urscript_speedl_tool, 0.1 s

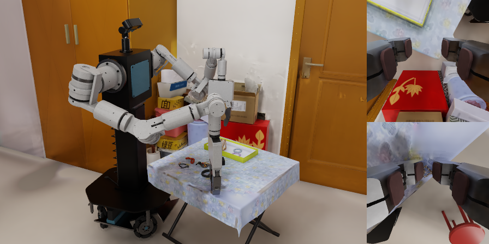R 150 861 1406, 4 100 0, 3 0 -100, 28. L 231 762 2062, 0 100 0, -93 0 36, 71. Camera 873, 0 34 94, 100 0 0

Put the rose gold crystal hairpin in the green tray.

speedl(in_tool([0.000, 0.000, 0.000, -0.04, -0.02, 0.42]), a=5) # right
rq_move(185) # right
speedl(in_tool([0.000, 0.000, 0.000, 0.00, 0.00, 0.00]), a=5) # left
rq_move(78) # left
